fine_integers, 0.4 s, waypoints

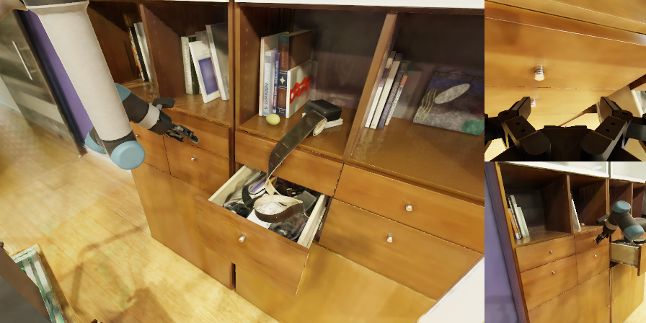R 630 59 275, 68 -16 -71, 7 -96 29, 85. Camera 205 -594 708, 61 55 -57, 68 -73 1
62997,5920,27513,26885,2573,10524,8492

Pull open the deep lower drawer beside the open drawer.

59289,8760,22931,25778,4139,11555,8492
